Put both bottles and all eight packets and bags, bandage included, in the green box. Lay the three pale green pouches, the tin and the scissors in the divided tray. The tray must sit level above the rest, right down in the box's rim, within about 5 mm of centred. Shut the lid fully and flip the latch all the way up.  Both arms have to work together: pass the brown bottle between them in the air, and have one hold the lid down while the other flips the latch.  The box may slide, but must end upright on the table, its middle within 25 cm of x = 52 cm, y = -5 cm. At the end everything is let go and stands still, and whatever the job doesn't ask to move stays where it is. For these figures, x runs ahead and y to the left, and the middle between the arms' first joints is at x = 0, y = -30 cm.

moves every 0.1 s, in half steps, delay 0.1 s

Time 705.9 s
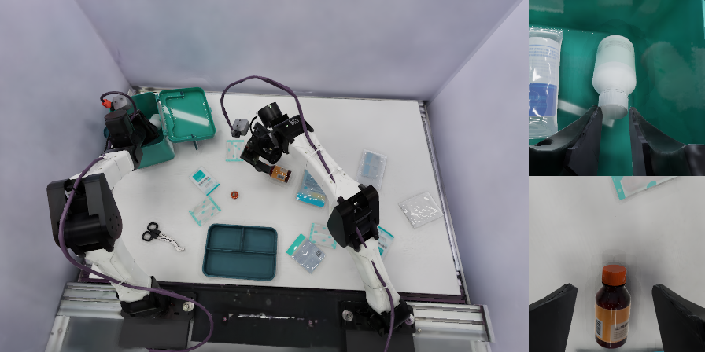C567 R499697348451586518535500594067 L404698380487551585592473530026

L496498506
L498498504
L498496502
L498496502
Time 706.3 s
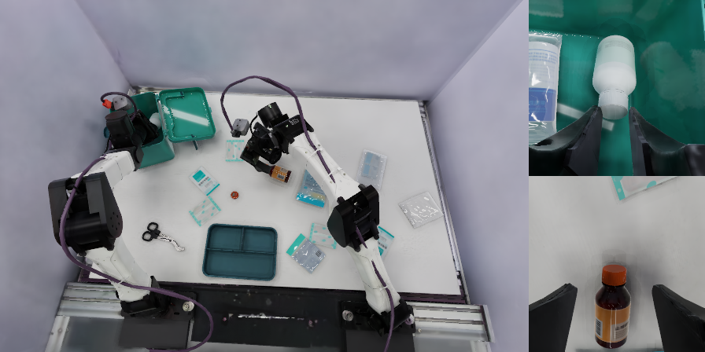C567 R499697348452586518535500594067 L404698381487549586592473529026

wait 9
R504522498500504500500
R508542498500506500500
R508552498500508500500
R503526510508508506500
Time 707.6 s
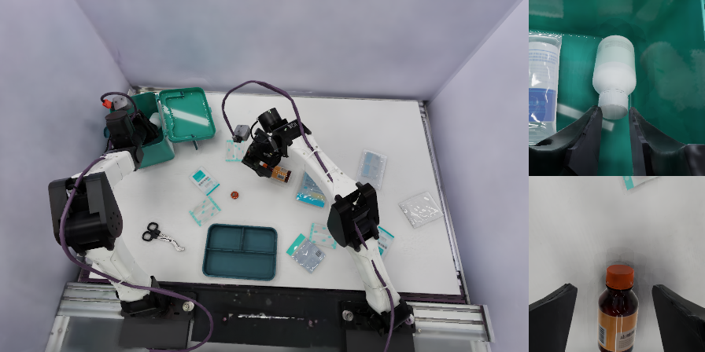C567 R501706345455588513535505593067 L404698381487549586592473529026

R490494527517508511500
R488482531519508511500
R486472529519506511500
R487476525517506509500
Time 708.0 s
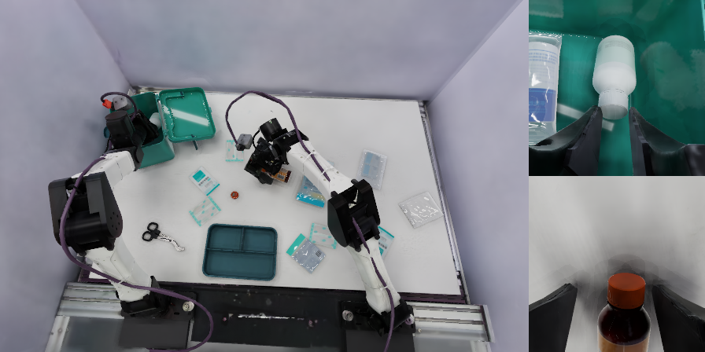C567 R502714344455588513537506593067 L404698381487549586592473529026

R491480521514504507500
R493484516510504505500
R495484514508504504500
R497484510508504504500
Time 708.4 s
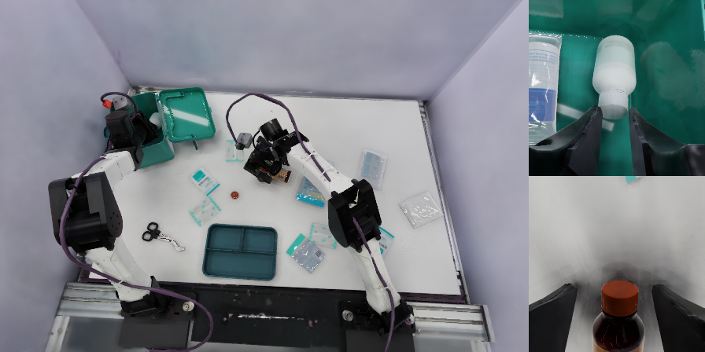C567 R501714346453587516537503593067 L404698381487549586592473529026

R497484510508504504500
R499484510508504504500
R498484508506504502460
R500484506504504502460
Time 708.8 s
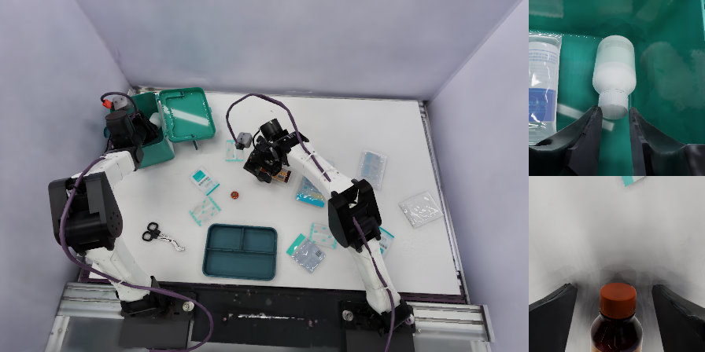C567 R501714346452586517537502593062 L404698381487549586592473529026

R500484504504504502460
R498482502502504502470
R498484502502502502472
R498484502502502502472
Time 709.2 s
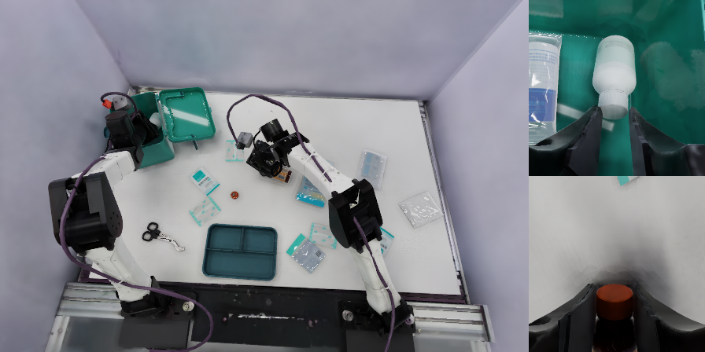C567 R501714347453586518538502592028 L404698381487549586592473529026

R498484502502500502472
R498484502
R496484502
R496484502
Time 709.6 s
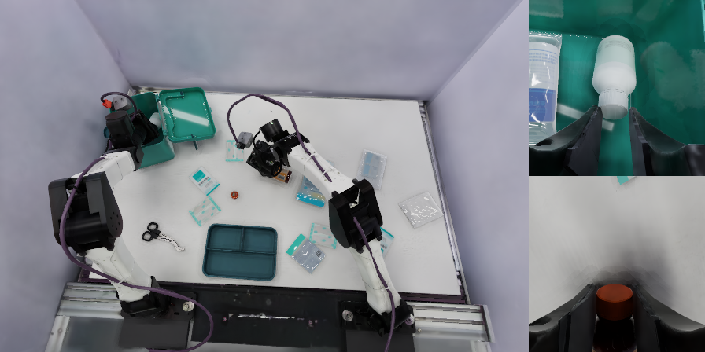C567 R501714347453586518539502592028 L404698381487549586592473529026

R498486502
R498488502
R498494502
hold
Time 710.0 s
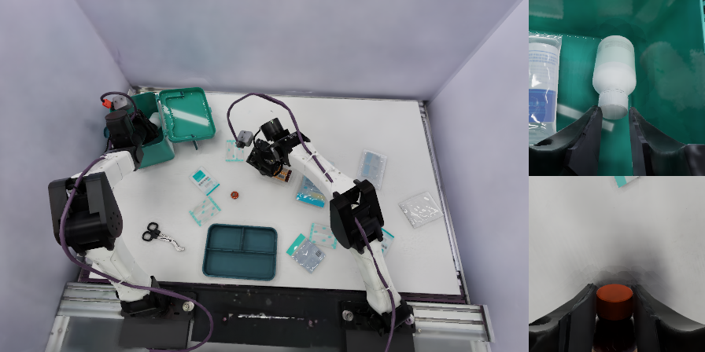C567 R501712347452586519539501592028 L404698381487549586592473529026

hold
hold
hold
hold
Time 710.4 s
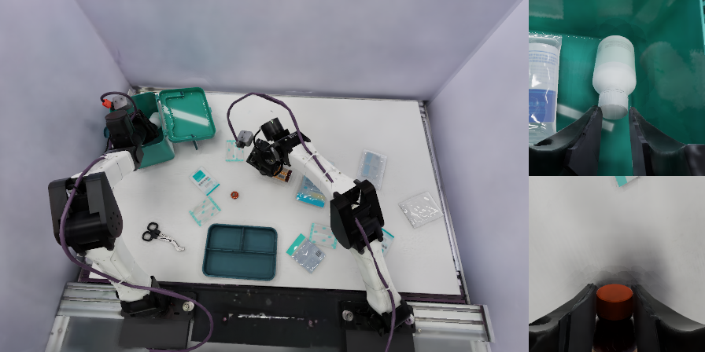C567 R501712347452586519539501592028 L404698381487549586592473529026

L500500498500500500518
L500500498500498500518
L500500500500500500516
hold
hold
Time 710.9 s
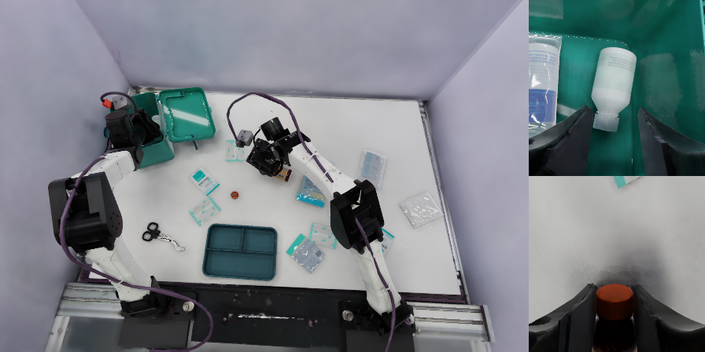C567 R501712347452586519539501592028 L404698381487549586592473529042

R500506498
R500506498
R500506498
R500506498
R500506498 L496462496
R500504498 L494426492
R500464498 L489376487
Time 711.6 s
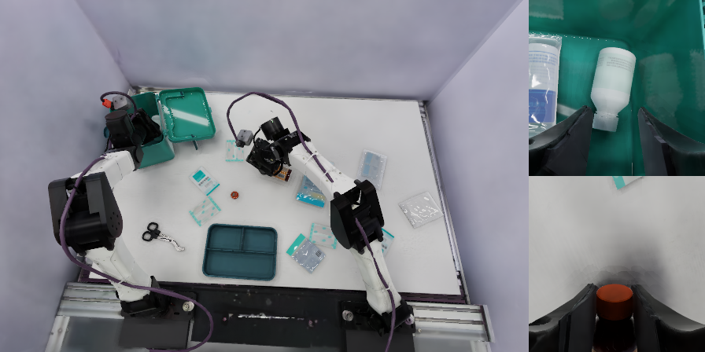C567 R501712347452586520539501592028 L404697381487549586592473529042

R500426496 L489336481
R501394490496512506490 L488312473
R505382480491522515490 L492318462
R510402465479544525490 L542376431491512484520
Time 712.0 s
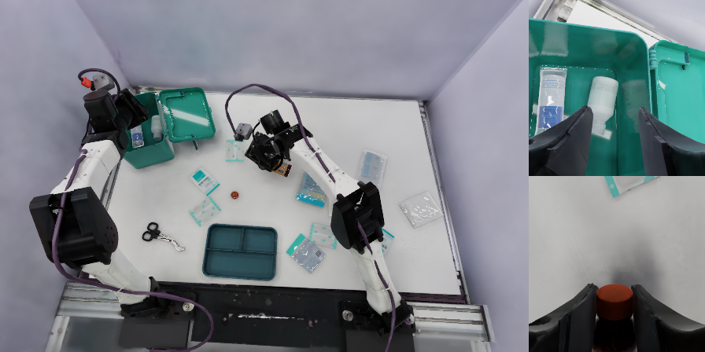C567 R500703348451585521540501592028 L402671382486543589592472528042

R510408463472562538490 L591432405486526469520
R510418465467576546490 L636488384481536455525
R503426476467582552490 L659516379481540447511
R493426484471586556490 L680538383477544441508
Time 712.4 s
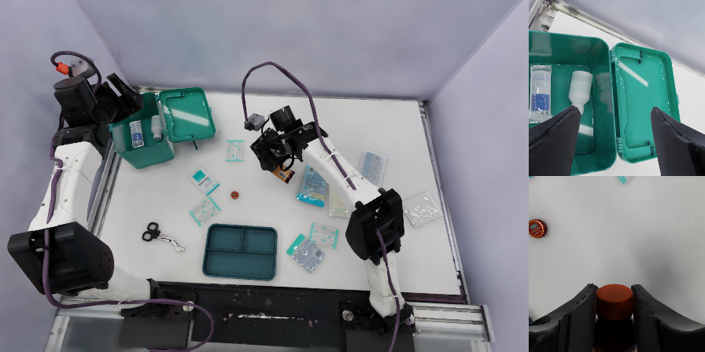C567 R503691342447581524562518577028 L410652371497543590591463520068

R489424487471586558490 L686546387472546435500
R487420487475584560490 L682546389472546435500
R488414493477584559490 L676546386470544436500
R490420499481576553490 L676542384470544436500
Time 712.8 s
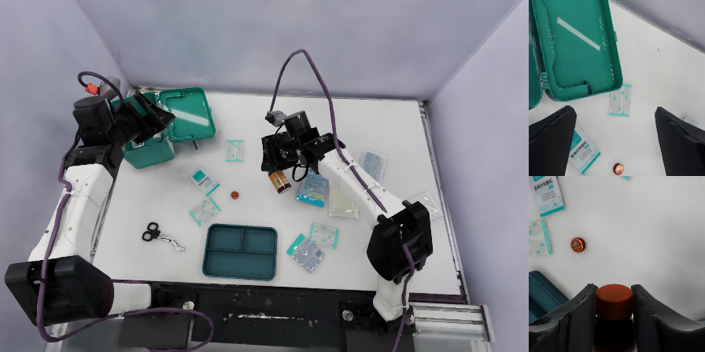C567 R504684336442574534579543543028 L435656357527547584581441507072

R492428504485570547490 L676534386474544435500
R495442510488560539490 L666524392478542437500
R496456508488554533490 L658520399480540439500
R499464510492544527490 L637510412483536447500
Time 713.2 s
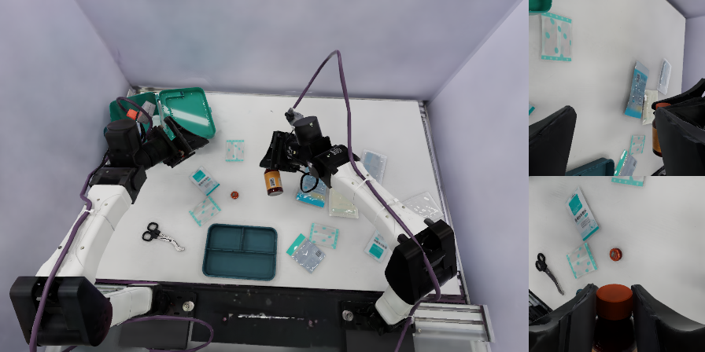C567 R504675334441567545579560513028 L460662341555545570562421501072

R499468510495536522490 L620506423487532453500
R498474508499526516490 L596502436490526459500
R496478508503520514490 L581502441492522464500
R494482508505514510490 L567498450492518470500
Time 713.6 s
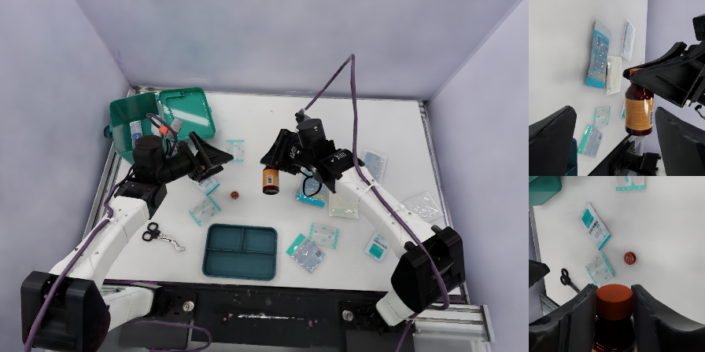C567 R504672335443565550574567497028 L479665330574535557543410500072

R494486506506510508490 L557498455495516474500
R494486506506508506490 L548500461495514478500
R494486506508506506490 L540506464493514482500
R494486504508504506490 L532510468493512484500
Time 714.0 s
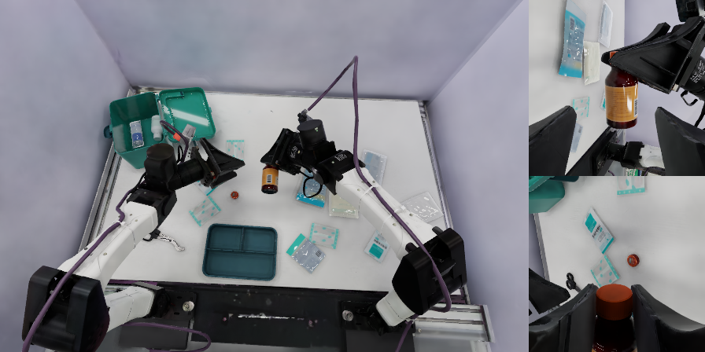C567 R505672335444564552573568495028 L485663326580528553534406499072

R494486504506502504490 L528516468493512488500
R496490504 L524522471491510490500
R498496502 L522526473490510493500
L517526477490508495500
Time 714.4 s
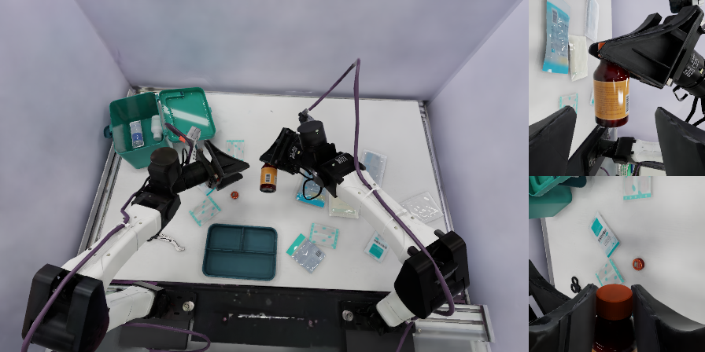C567 R504671335444562555572569496028 L489662324583523551528404497072

L511530479490508497500
L507532482490506499500
L507532482490506501500
L507532482490506501500
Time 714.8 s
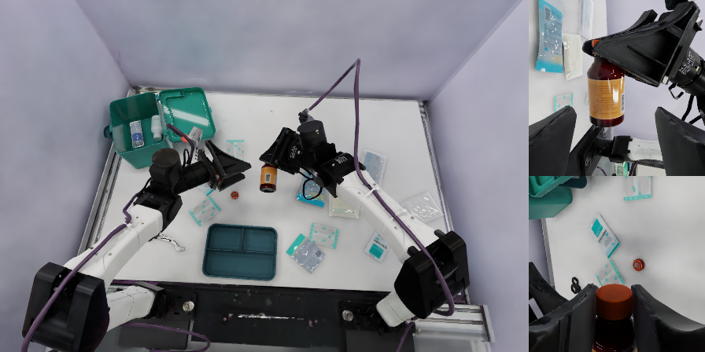C567 R504670336444562555572569496028 L490661324584521551526404497072

L507532482490506501500
L505530484492506500500
L503518490494504500500
L502504496
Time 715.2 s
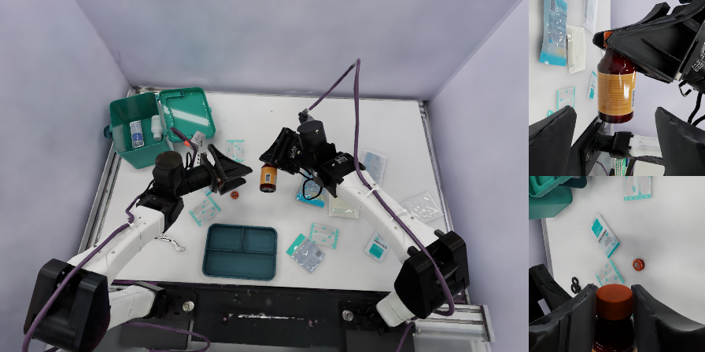C567 R504670335444562555572569496028 L491666322585524548527404501072

hold
hold
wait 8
L524500505
L548502507
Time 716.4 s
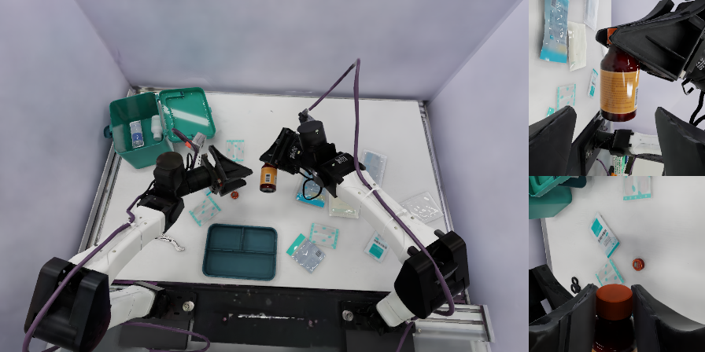C567 R504671335444562555572569495028 L491666321585524547527404501072

L569508508
L573510518504494500500
L564506524506490500500
L556502527506488498500
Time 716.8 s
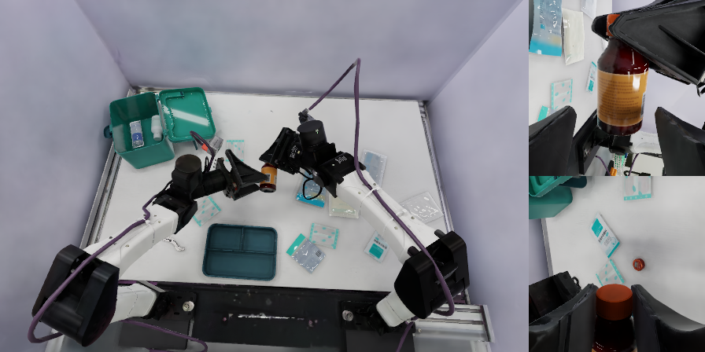C567 R504670335444562555572569496028 L502669319587526542527404502072

L534494528508488498500
L516488529508488498500
L502486528508490498500
L500484526506492498500
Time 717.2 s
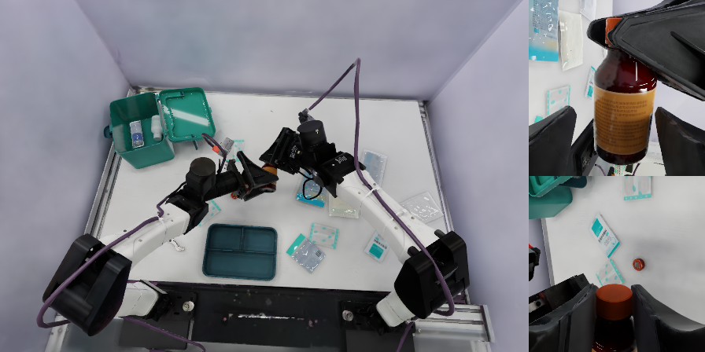C567 R504670335444562555572569496028 L507671319586525544527404502072

L499486522506492500500
L499490520504492500500
L497492516504494500460
L499498510502496500460
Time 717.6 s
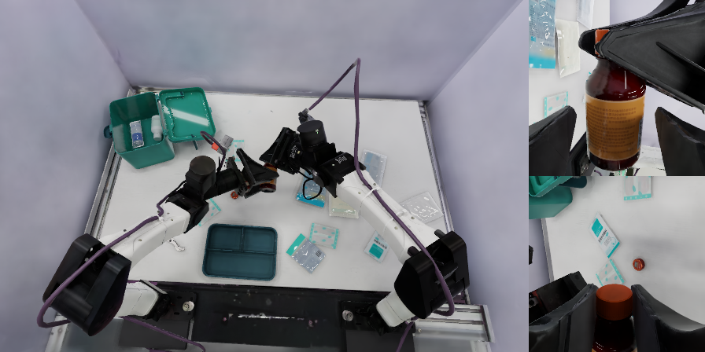C567 R504670335444562555572569496028 L507669321585524546527404500067

L498500506500498500460
L498500504500498500460
L498500504500498500460
L500500504500500500460
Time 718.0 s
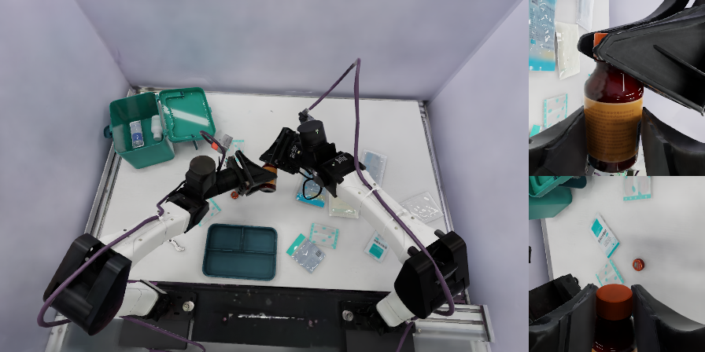C567 R504670335444562555572569496028 L507669321585524547527404500044

hold
hold
hold
hold
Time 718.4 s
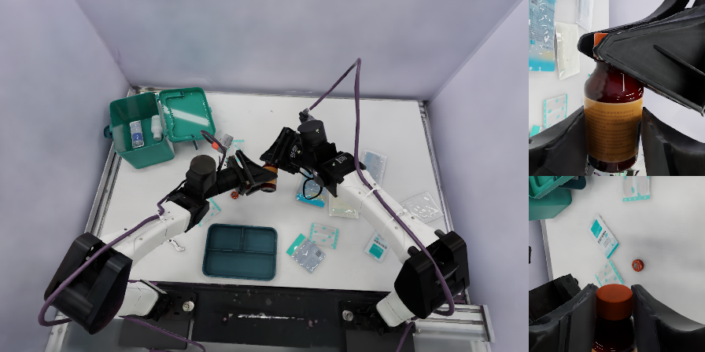C567 R504670336444562555572569495028 L508669322585524546527404500044

hold
R498500498500498500522
R498500498500498500522
R498500498500498500521
R502506502 L500496498
R506508504 L500492496
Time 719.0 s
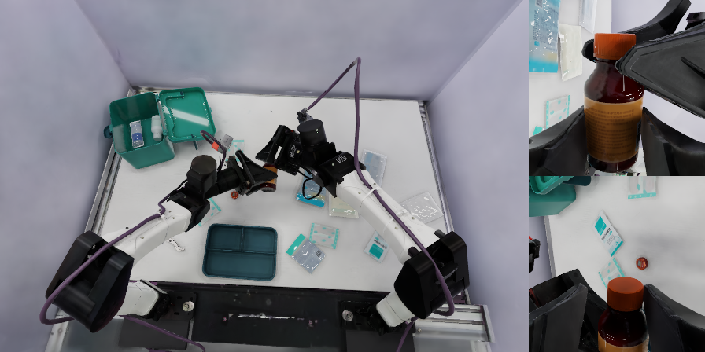C567 R503669335442561554571570497049 L508670322585525547527404501044

R506508504 L500492496
R506508504 L500492496
R506508504 L500492496
R506508504 L500492496
R526488502 L500492496
R544468501 L500492496
R556456499 L500492496
R560440499 L500492496
R552434493 L500494496
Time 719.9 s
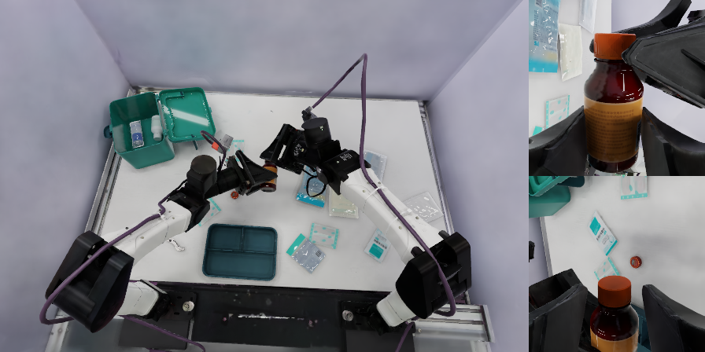C567 R509667336444563555572569495049 L508670322585524547527404501044

R541442488 L500496498
R531456484
R529468484
R525472489
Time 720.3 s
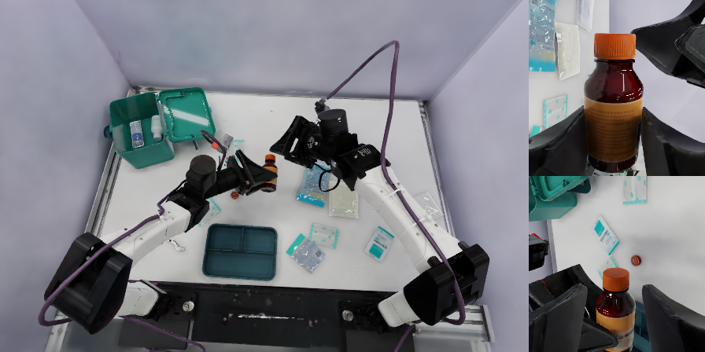C567 R513661336444561556572569496049 L508669322585524547527404500044

R523472489
R517474489
R511478489
R507480490
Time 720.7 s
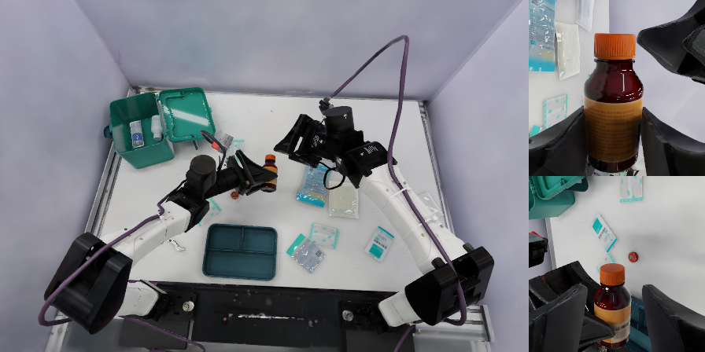C567 R515660336444563554572569495049 L508669322585524547527404500044

R508482492
R508482494
R506482494
R506482496
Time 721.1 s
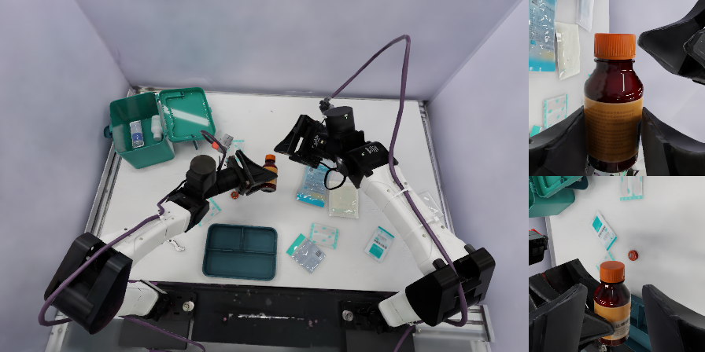C567 R516659335444563554572569495049 L508669322585524547527404500044

R504486496
R502492498
hold
R500506500
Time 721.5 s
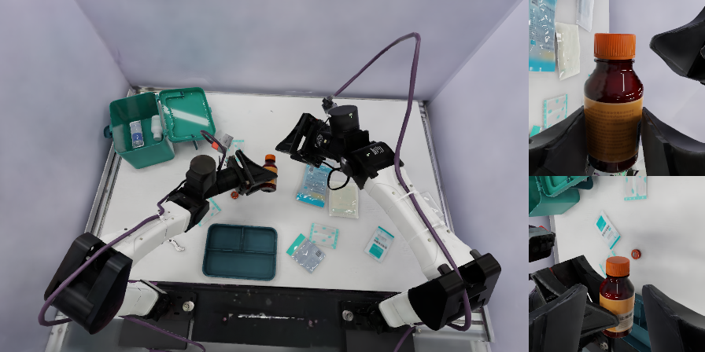C567 R516656335443561555572570497049 L508669322585524547527404500044

R500506502
R500504502
R500504502
R500504502
R500504502
R500504502
R500504502
R500504502
R498504502
R498504502
R500504502
R498504500
R500504502
R500504502
R500504502 L471480514502496508490
R500504500 L444460529505492516490
L405436550510486527490
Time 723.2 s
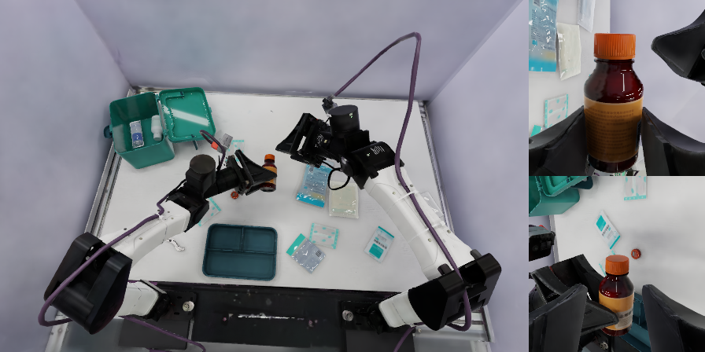C567 R516656335443561555572570497049 L506669323584525547528404502044

R500504502 L381414557516486535490
R500504502 L365434556511488545490
L357472550501488554490
R468492494501484486500 L352524547487490561490
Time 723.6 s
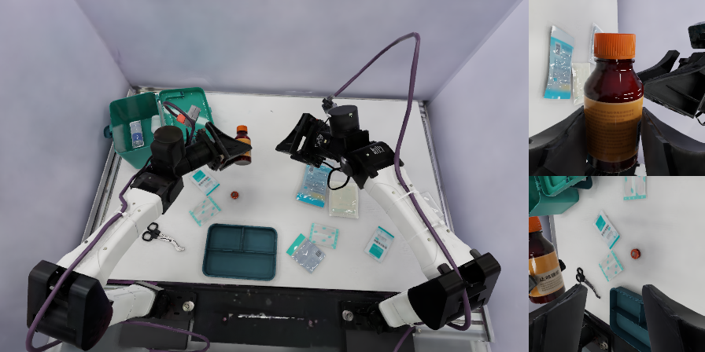C567 R516657335443562554572570496049 L487652337574529561540409495044

R435480488504468472500 L352558545478490563490
R413512481508452457500 L353580549472488566490
R406562463507440446500 L351592551470486566490
R421628450504438436500 L347588549472486566490
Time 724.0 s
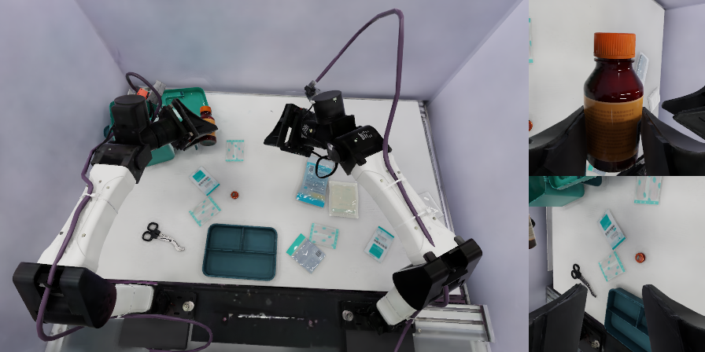C567 R506652337441563550577563512049 L464651349557548567563422503044

R433662458506438430500 L345578551476486566490
R438666464510438431500 L343570553478486565490
R438652470516438435500 L341568553478484565490
R442626475519440443500 L341566553476484566490
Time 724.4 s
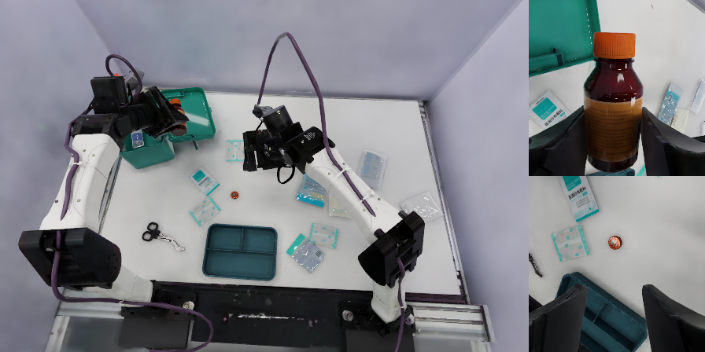C567 R493676331449580533584538539049 L441659361533566567581443516044

R451604479519444447500 L339564553476482566490
R461582484515454455500 L345562551476482564490
R471570484512464461500 L350560545475482560490
R479558481508476469500 L368552534477484553490
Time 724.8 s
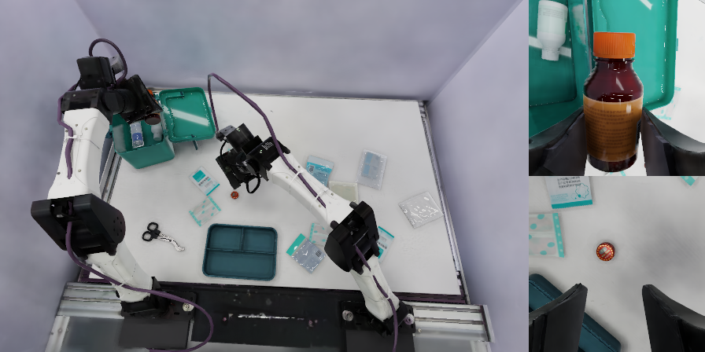C567 R482692329459587527576516563049 L418665374507575566591468527044

R483550481507482476500 L383546525479486547490
R485538481505486480500 L408538511480490539490
R481532483505488482500 L428530504482492531490
R483524485503490484500 L454558497477496521490
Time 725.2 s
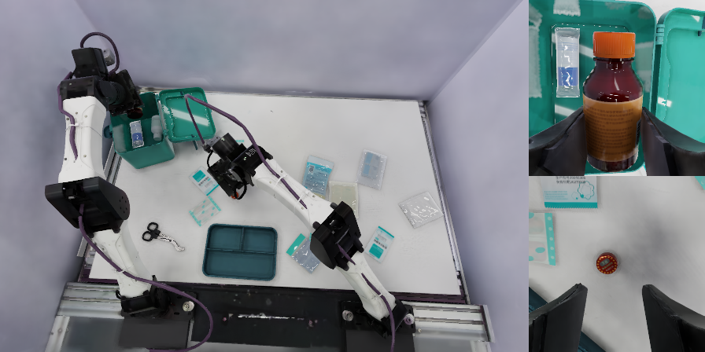C567 R478700327465590526570507571049 L401669381487577562593488535044

R487524483503490484500 L473588492475498511490
R493522480501492484500 L485618487470500506490
R497520480499494486500 L489634487468500502490
R501514482499496488500 L489630489472500502490
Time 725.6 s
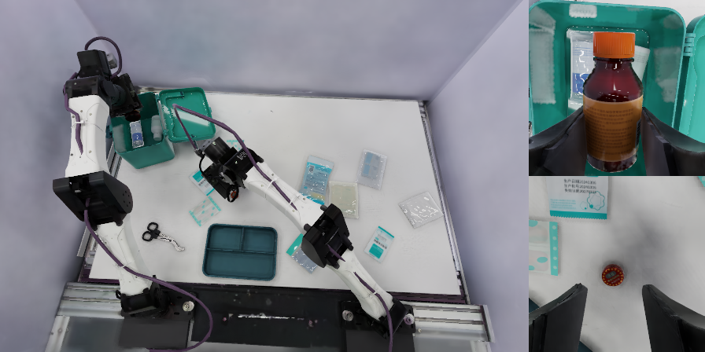C567 R474703327467591526567503575049 L398677382483581557593495536044

R505512484499498490500 L490618493478500503490
R509508483499500490500 L492600492482500503490
R507506484500500492500 L490580495486500505490
R507506484498500492500 L490568497488500505490
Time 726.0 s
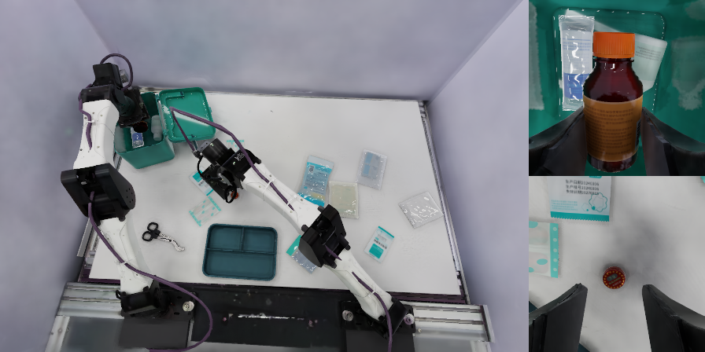C567 R474703327468591526566502575049 L398692382484586549593496536044

R505508484498500492500 L492568494488500505490
R505506484498500492500 L491566488486500503490
R505506488 L493564486486500503490
R504504494 L493558484486500503490
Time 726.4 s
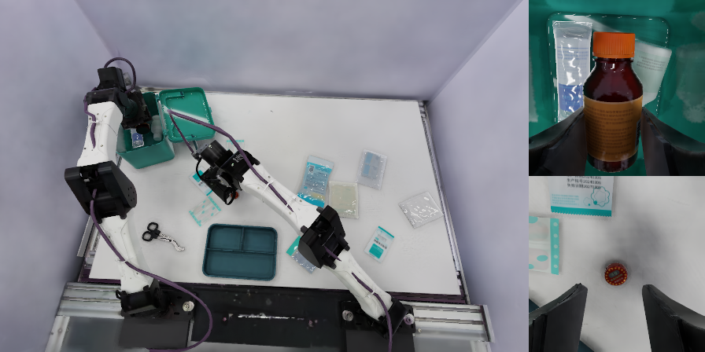C567 R474704325470592526565500576049 L397697384484586549593496536044

R504504500 L493554484486500505490
R504502502 L493546484488500505490
L495542482488500505490
L495538482488500505490
